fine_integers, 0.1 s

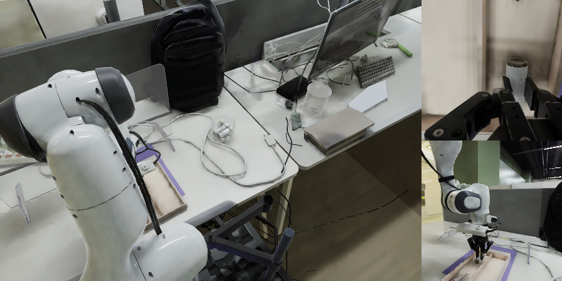R 481 -70 29, -1 -1 -100, -5 100 0, 22. Camera -211 -25 981, 58 -33 -75, -50 -87 0
48051,-6983,2890,834,-31280,77,2157

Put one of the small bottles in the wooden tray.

47915,-6810,3075,834,-31272,62,42
